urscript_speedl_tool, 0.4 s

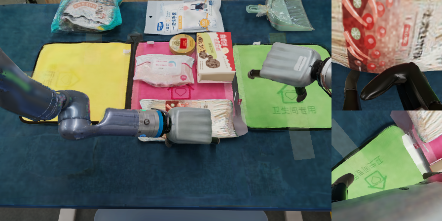R 244 582 420, 10 98 14, -81 0 59, 104, tips 4 67 145, 4 161 145, -14 84 91, -31 83 84, -45 82 69. L 38 682 327, 2 100 -4, 100 -2 8, 97, tips 12 66 141, 20 154 143, 32 81 98, 42 80 77, 56 83 63. Camera 695, -3 85 52, 100 3 0

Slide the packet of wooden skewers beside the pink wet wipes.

speedl(in_tool([0.000, 0.000, 0.000, 0.00, 0.00, 0.00]), a=5) # right
rq_move(0) # right
set_thumb([0.000, 0.000, 0.000]) # right
set_index([0.000, 0.000, 0.000]) # right
set_middle([0.000, 0.000, 0.000]) # right
set_ring([0.000, 0.000, 0.000]) # right
set_little([0.000, 0.000, 0.000]) # right
speedl(in_tool([0.067, 0.006, -0.006, 0.00, 0.00, 0.00]), a=5) # left
rq_move(0) # left
set_thumb([0.000, 0.000, 0.000]) # left
set_index([0.000, 0.000, 0.000]) # left
set_middle([0.000, 0.000, 0.000]) # left
set_ring([0.000, 0.000, 0.000]) # left
set_little([0.000, 0.000, 0.000]) # left
